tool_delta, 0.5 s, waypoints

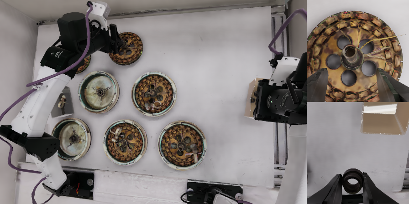R 210 525 15, 2 99 16, 99 0 -11, 22. L -263 573 297, 31 67 67, 92 -5 -38, 49. Camera 698, -19 98 9, 98 19 0

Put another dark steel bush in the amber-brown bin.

R510541567500485507479 L501501497499501500501
